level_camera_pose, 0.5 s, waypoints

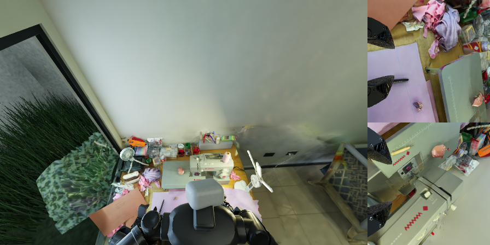R 179 1138 404, -35 38 86, 66 -54 51, 69. L -277 1237 265, 18 69 70, 96 1 -26, 50. Camera 1338, -2 73 69, 100 2 0
R545785351465538586566446551069 L431809316518569570596501474050

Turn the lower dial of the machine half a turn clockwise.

R573799362494507600571430509069 L431809316518570570597501474050
